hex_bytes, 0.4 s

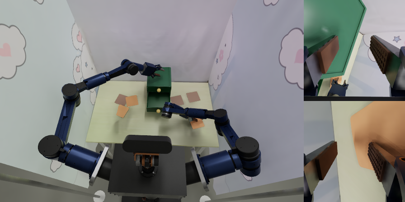R 355 1248 599, 77 64 -4, -63 77 4, 45. L 53 995 862, 68 65 35, 58 -76 29, 45. Camera 1282, -1 85 52, 100 1 0

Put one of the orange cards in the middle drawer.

9008277D27F085784D66B80080080080080080067E
